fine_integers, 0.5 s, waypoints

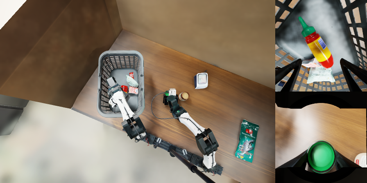R 375 176 19, 61 33 -72, 48 -87 0, 68. L 208 507 112, 8 -1 -100, 19 98 0, 97. Camera 92 328 1199, 17 7 -98, 41 -91 0
37510,17600,1859,-26677,-6916,-10741,6836,20842,50675,11156,2944,30485,-104,9740

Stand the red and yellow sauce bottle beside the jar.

37509,17600,1859,-26677,-6916,-10740,2754,20784,50807,5669,2608,30545,-290,9985
